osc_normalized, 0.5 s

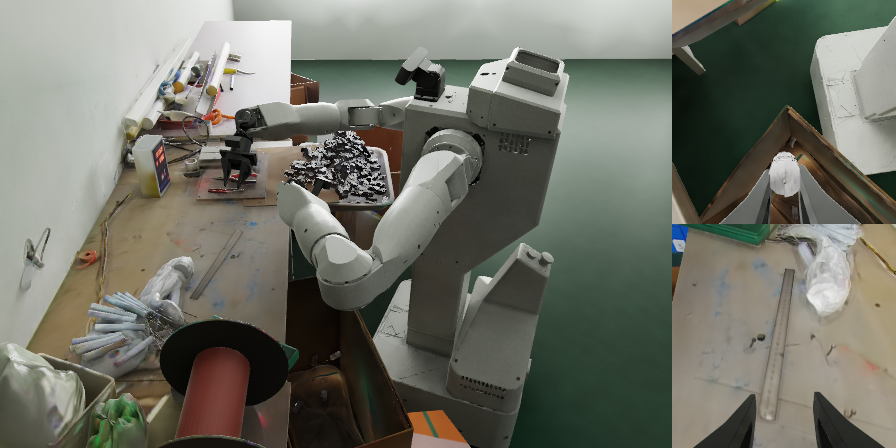R 602 214 151, -18 83 -52, 97 24 6, 36. L 347 175 57, -7 -62 -78, -99 16 -4, 17. Camera -223 1478 1021, 30 -77 -56, -93 -37 0

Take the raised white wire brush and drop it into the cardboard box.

[-0.084, 0.547, -0.156, -0.445, -0.046, -0.085, 0.20, -0.147, 0.137, -0.199, 0.096, -0.005, -0.085, 0.75]
